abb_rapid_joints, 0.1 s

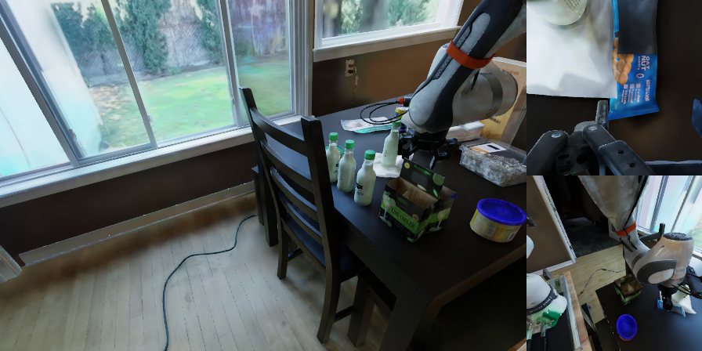R joints -23 24 -6 -131 -9 167 -152, 508 -287 69, 15 -17 -97, -75 -66 0, 65. Camera 105 394 494, 77 -33 -54, -44 -89 -8
MoveAbsJ [-23.1,23.8,-6.1,-131.2,-9.5,167.4,-152.0], vmax, fine, tool0;
g_MoveTo 65.4;

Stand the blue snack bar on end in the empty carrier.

MoveAbsJ [-22.0,26.1,-7.1,-130.1,-10.3,169.1,-150.4], vmax, fine, tool0;
g_MoveTo 65.3;
